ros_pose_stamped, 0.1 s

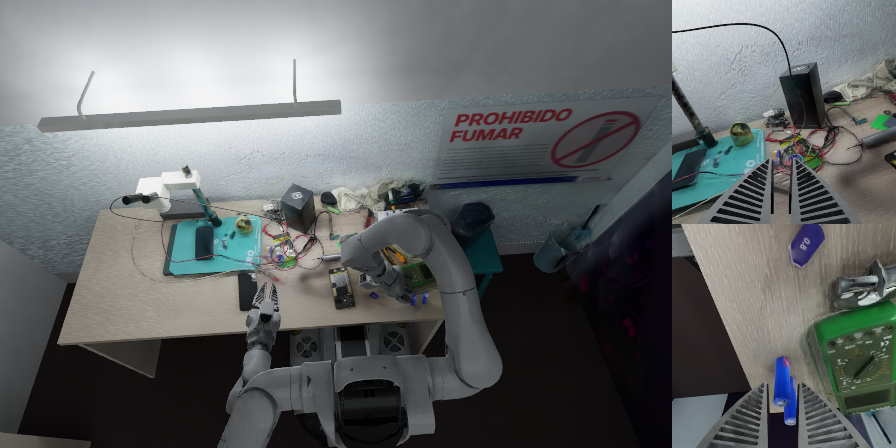R 349 -208 71, -7 -52 -85, 99 -13 0, 29. L 370 271 184, 93 -2 -37, -13 -95 -28, 17. Camera -146 49 1367, 53 -1 -85, -6 -100 -2
right_pose: {position: {x: 0.3494, y: -0.2084, z: 0.0707}, orientation: {x: 0.725, y: 0.632, z: -0.205, w: 0.181}}
right_gripper: {position: 0.0287}
left_pose: {position: {x: 0.3697, y: 0.2710, z: 0.1837}, orientation: {x: -0.818, y: 0.131, z: -0.554, w: 0.079}}
left_gripper: {position: 0.0174}

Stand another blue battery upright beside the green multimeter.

right_pose: {position: {x: 0.3489, y: -0.2084, z: 0.0728}, orientation: {x: 0.724, y: 0.633, z: -0.206, w: 0.182}}
right_gripper: {position: 0.0299}
left_pose: {position: {x: 0.3697, y: 0.2712, z: 0.1837}, orientation: {x: -0.818, y: 0.132, z: -0.554, w: 0.079}}
left_gripper: {position: 0.0181}
